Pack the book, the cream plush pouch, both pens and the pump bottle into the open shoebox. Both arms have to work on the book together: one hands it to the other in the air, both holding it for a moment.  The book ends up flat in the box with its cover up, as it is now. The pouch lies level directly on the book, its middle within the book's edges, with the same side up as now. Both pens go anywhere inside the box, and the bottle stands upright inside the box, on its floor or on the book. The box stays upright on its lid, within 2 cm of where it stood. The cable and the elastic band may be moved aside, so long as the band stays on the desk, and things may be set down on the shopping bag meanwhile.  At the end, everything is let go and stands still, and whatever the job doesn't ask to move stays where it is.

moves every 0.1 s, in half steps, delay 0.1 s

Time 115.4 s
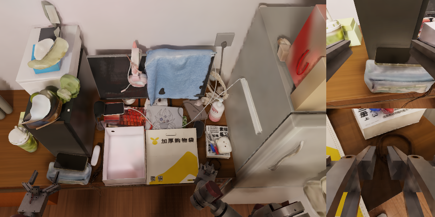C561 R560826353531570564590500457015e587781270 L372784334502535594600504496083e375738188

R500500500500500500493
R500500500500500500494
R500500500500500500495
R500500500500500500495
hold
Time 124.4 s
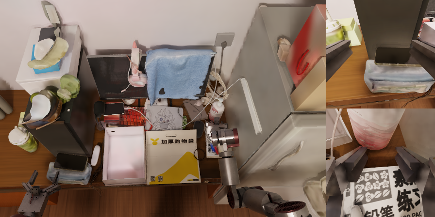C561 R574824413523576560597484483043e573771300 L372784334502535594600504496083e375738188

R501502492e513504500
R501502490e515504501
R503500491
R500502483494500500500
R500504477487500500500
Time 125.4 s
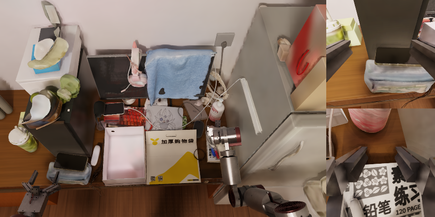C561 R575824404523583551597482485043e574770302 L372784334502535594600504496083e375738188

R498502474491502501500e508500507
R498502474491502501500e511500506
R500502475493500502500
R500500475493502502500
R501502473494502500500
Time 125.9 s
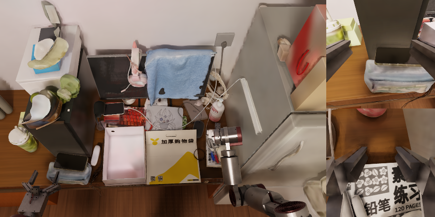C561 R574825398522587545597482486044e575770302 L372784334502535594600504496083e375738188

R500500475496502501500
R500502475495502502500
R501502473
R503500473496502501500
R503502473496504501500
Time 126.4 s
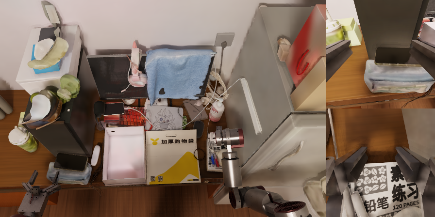C561 R575824391522588541597483485044e575771300 L372784334502535594600504496083e375738188

R500502475
R501502473497504501500e511506493
R501502473496506501500e512504496
R502500475
R502500475500504500500
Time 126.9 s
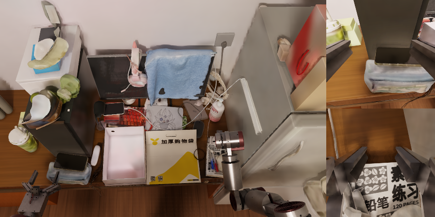C561 R574825384523590537597483482044e576772298 L372784334502535594600504496083e375738188

R503502473500506500500
R503502473497508501500
R503502473497508501500
R503500473500508500500
R503502473500508500500e510508489
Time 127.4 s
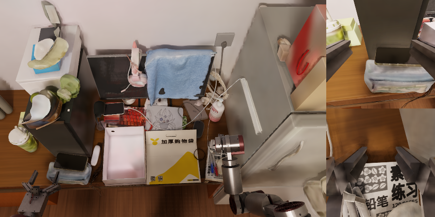C561 R576824378525590536596483477044e575774295 L372784334502535594600504496083e375738188

R503502473499508502500e513506492
R505502474499508502500
R505502474500510500500
R504498489
R502494505
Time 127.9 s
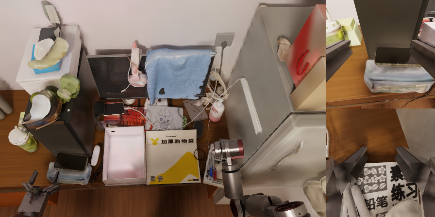C561 R576824372527590534594484469044e576775293 L372784334502535594600504496083e375738188

R501482509e512494521
R501474504e511494523
R502470505
R497470503511498499513
R493470502520494498513
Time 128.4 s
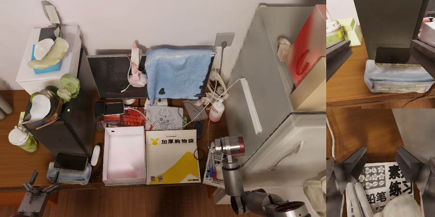C561 R576819373526590535594484469046e577774295 L372784334502535594600504496083e375738188

R495480496518494498509
R495482496520496498515
R492478497522496499513
R493482495518496498508e529512476
R494480498520496498514e535512478
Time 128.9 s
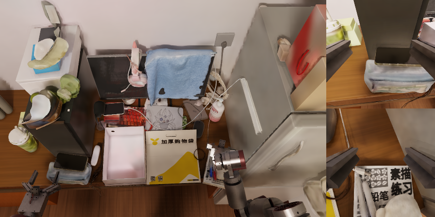C561 R573813373526582552595489471068e581778286 L372784334502535594600504496083e375738188

R496474501522494497514
R497480497518496498509
R499492497509498499500
hold
hold
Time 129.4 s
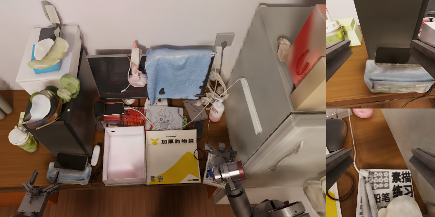C561 R572808373525573563596491473081e587780281 L372784334502535594600504496083e375738188

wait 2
R501500498e502500501
R501502492503502499500e509500499
R501504485506502496500e520502496
R503504480509502493500e532502494
R505504474513502492500e541502493
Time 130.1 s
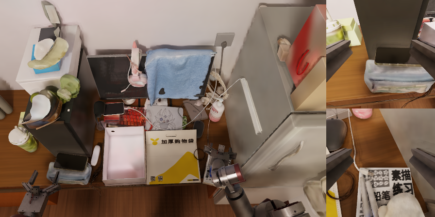C561 R572808371527570566595491471081e590780280 L372784334502535594600504496083e375738188

R506504470515500493500e549500494
R510504465518500491500e555498494
R511502463521498495500e559496495
R507500460520494496500e563494494
R509500456520492496500e561490496
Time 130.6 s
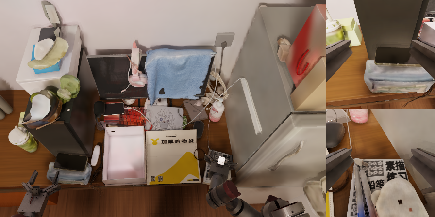C561 R573809362530557576595493468081e603780278 L372784334502535594600504496083e375738188

R506500458521492501500e558488497
R506500460518490502500e556486498
R507498462514490503500e549486500
R505496466511490504500e542486500
R505498474509492505500e534490501
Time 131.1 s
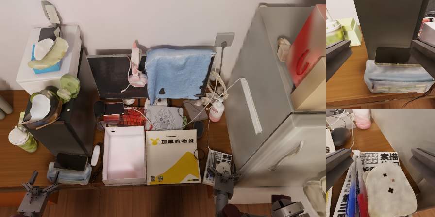C561 R574808352523544587597501474081e617777278 L372784334502535594600504496083e375738188

R505500485506494502500e521492501
R502500494e506498500
hold
hold
hold
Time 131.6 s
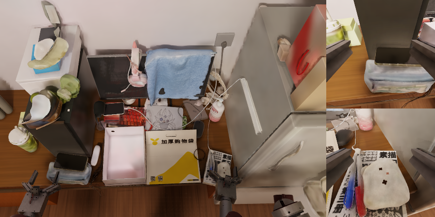C561 R575808349519541589597503478081e621776277 L372784334502535594600504496083e375738188

hold
R500512500504498501500
R501522498510496501500
R503526497511494499500
R501526498511492499500e516492501
R501524498511492499500e513494505
R501522498511492499500
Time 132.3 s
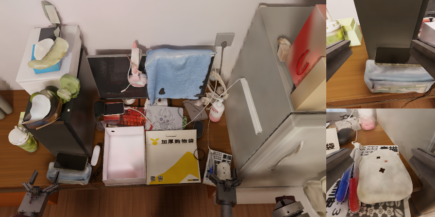C561 R575814348514534593598507482081e624775276 L372784334502535594600504496083e375738188

R501522498504496499500
R501520498
R500510500500500500495
R500502500500500500495
R500500500500500500491
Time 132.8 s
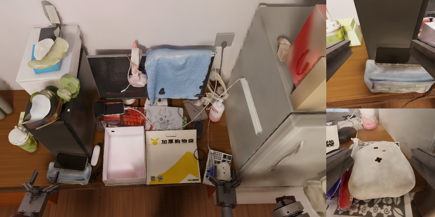C561 R576818349512530595599507485079e625774276 L372784334502535594600504496083e375738188

R500500500500500500491
R500500500500500500491
R500500500500500500491
R500500500500500500491
R500500500500500500491
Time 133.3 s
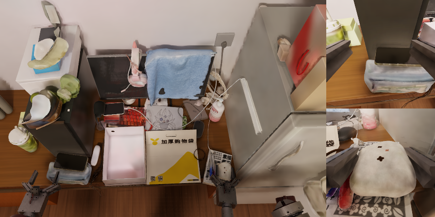C561 R576818349512530595599507485064e625774276 L372784334502535594600504496083e375738188

R500500500500500500491
R500500500500500500491
R500500500500500500495
R500500500500500500495
R500490500500500500495
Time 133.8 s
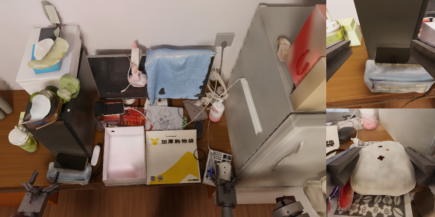C561 R576818349512530595599507485061e625774276 L372784334502535594600504496083e375738188

R500480500500500500506
R494478500
R489480501
R485478499497500501500
R484478499
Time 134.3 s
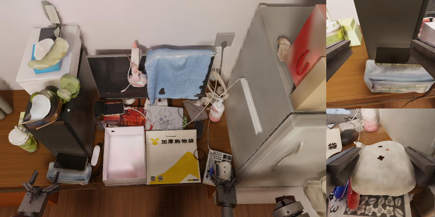C561 R574814348512531594599506485061e625775276 L372784334502535594600504496083e375738188

R484478499
R484478499497500501500
R482478498e482504521
R482478498e478504522
R487486502
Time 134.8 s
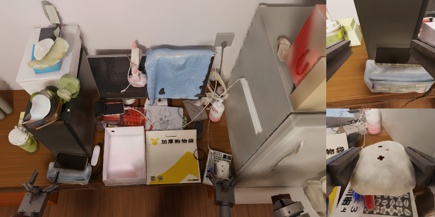C561 R570808348512533594599506485061e622775278 L372784334502535594600504496083e375738188

R495496502
hold
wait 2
R490502503498498499500e498502499
R466506512498494499500e489504496
R437510523500488500500e477508492
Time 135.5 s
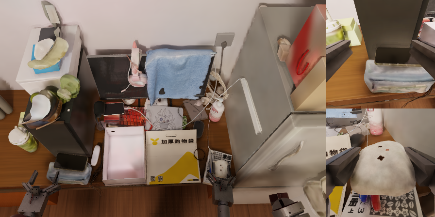C561 R567807349511533594599506486061e619776279 L372784334502535594600504496083e375738188

R413516531500484500500e469512487
R396520538500480500500e462514483
R387524539500478500500e456514481
R385524539498478499500e452512481
R392526537498480499500e452512481
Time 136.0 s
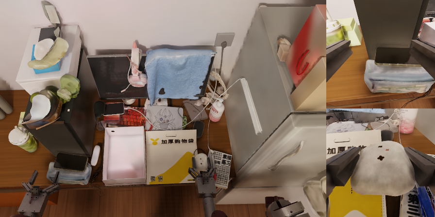C561 R542812358495533594600505504061e611779276 L372784334502535594600504496083e375738188

R405526531497482501500e455508482
R420520523497484501500e463506485
R442516516497488501500e472504490
R465510509497494501500e483502494
R486504504e492500497
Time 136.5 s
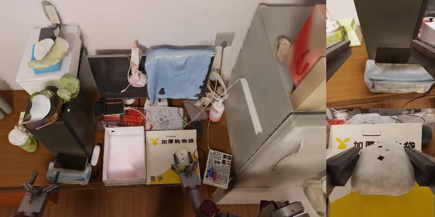C561 R521817365481535592598505518061e601781272 L372784334502535594600504496083e375738188

hold
hold
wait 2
R502508501
R500516500
R500518500
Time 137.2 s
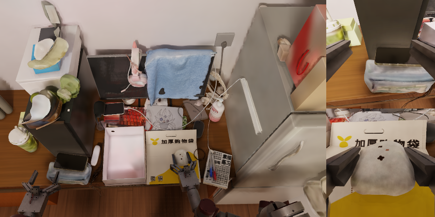C561 R520819365481536591598505518061e600781272 L372784334502535594600504496083e375738188

R500516500
R500516500
R500518500
R500510500500500500521
R500502500500500500521
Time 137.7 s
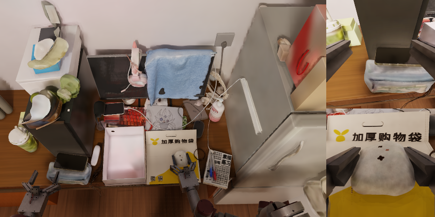C561 R520823365481536591598505518064e599781271 L372784334502535594600504496083e375738188

R500500500500500500515
hold
hold
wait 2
R500490500
R500478500
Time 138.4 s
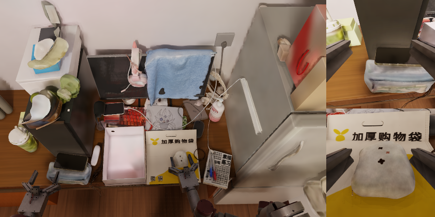C561 R520823365481536591598505519081e599781271 L372784334502535594600504496083e375738188

R500474500
R500474500
R500474500
R500474500
R502476501
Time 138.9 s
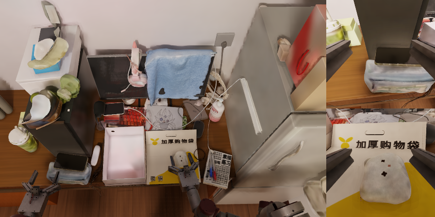C561 R520816365481536591598505519081e600781272 L372784334502535594600504496083e375738188

R500474500
R500484500
R500496500
hold
hold
